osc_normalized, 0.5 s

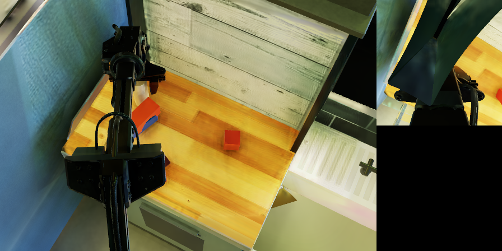R 395 240 69, 4 3 -100, 51 -86 -1, 42. Camera 64 -42 843, 36 19 -91, 48 -88 0

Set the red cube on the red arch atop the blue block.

[0.002, -0.120, 0.219, 0.000, 0.002, -0.001, -0.80]
